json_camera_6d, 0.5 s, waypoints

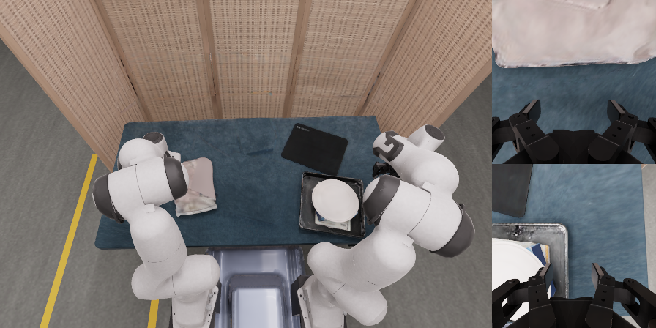R 581 54 1196, -10 48 87, 98 19 1, 49. L -386 70 1317, -13 51 85, 5 86 -51, 84. Camera 1239, -1 -51 -86
{"right": {"position": [0.581, 0.054, 1.196], "rotation": [0.162, -0.854, 0.495, 0.981, 0.192, 0.009], "gripper": 0.049}, "left": {"position": [-0.386, 0.070, 1.317], "rotation": [0.990, 0.022, 0.137, 0.051, 0.860, -0.508], "gripper": 0.084}}

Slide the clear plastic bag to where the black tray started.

{"right": {"position": [0.581, 0.054, 1.196], "rotation": [0.162, -0.853, 0.495, 0.981, 0.192, 0.009], "gripper": 0.050}, "left": {"position": [-0.374, 0.090, 1.352], "rotation": [0.990, 0.016, 0.143, 0.059, 0.860, -0.506], "gripper": 0.084}}
